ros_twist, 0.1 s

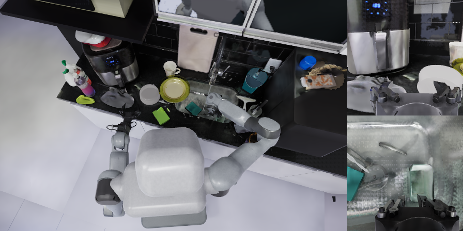R 472 -370 -66, 5 -21 -98, -43 -89 17, 28. L 532 216 105, 95 -13 -27, -13 -99 0, 89. Camera -40 -47 1248, 38 -1 -92, -6 -100 -2

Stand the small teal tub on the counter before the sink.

right_twist: {linear: {x: 0.039, y: -0.032, z: -0.098}, angular: {x: 0.02, y: -0.02, z: 0.02}}
right_gripper: {position: 0.028}
left_twist: {linear: {x: 0.000, y: 0.000, z: 0.000}, angular: {x: 0.00, y: 0.00, z: 0.00}}
left_gripper: {position: 0.089}
